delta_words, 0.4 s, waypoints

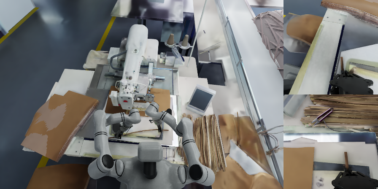R 166 1182 489, 26 97 -1, -5 0 -100, 7. L -177 1191 439, -44 89 -8, -18 0 98, 7. Camera 1201, 1 82 57, 100 -1 0

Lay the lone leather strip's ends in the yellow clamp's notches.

R away 2 ccw 2 close 7 L up 4 away 3 cw 2 close 7
